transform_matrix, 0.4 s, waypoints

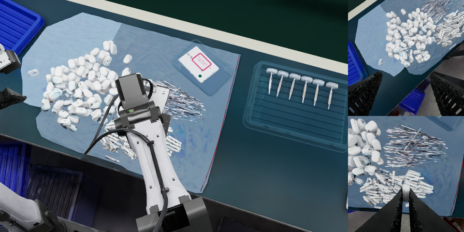R 326 25 91, 32 4 -95, 5 -100 -2, 12. L 300 370 169, 38 -36 -85, -67 -74 1, 93. Camera 75 -115 890, 34 11 -93, 30 -95 0
right matrix: 0.945 0.054 0.322 0.326 0.045 -0.998 0.036 0.025 0.324 -0.019 -0.946 0.091; gripper: 0.012
left matrix: 0.635 -0.670 0.384 0.300 -0.568 -0.742 -0.355 0.370 0.524 0.007 -0.852 0.169; gripper: 0.093

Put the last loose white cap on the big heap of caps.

right matrix: 0.857 0.337 0.389 0.368 0.313 -0.941 0.126 0.128 0.408 0.014 -0.913 0.080; gripper: 0.009
left matrix: 0.635 -0.670 0.384 0.300 -0.568 -0.742 -0.356 0.370 0.523 0.008 -0.852 0.168; gripper: 0.094
